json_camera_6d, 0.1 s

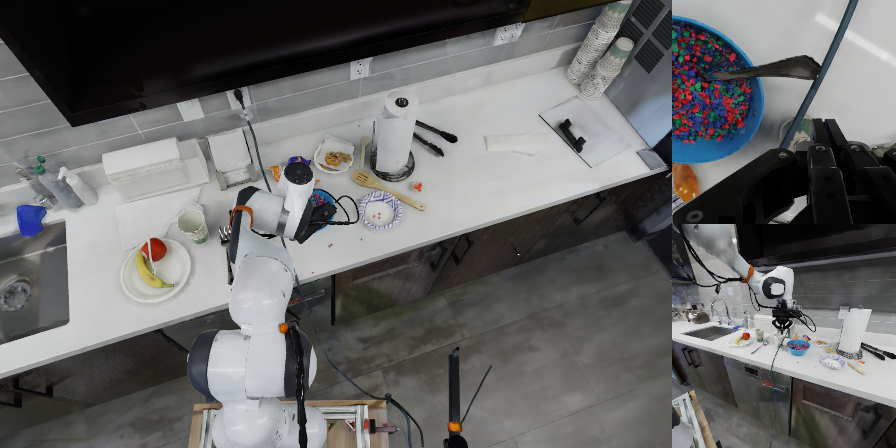R -148 1 1329, -17 35 92, -69 62 -37, 5. Camera 1360, 0 -47 -88
{"arm": {"position": [-0.148, 0.001, 1.329], "rotation": [0.702, 0.699, -0.137, -0.692, 0.623, -0.365], "gripper": 0.005}}

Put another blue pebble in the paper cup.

{"arm": {"position": [-0.178, -0.022, 1.343], "rotation": [0.580, 0.766, -0.279, -0.809, 0.499, -0.311], "gripper": 0.000}}
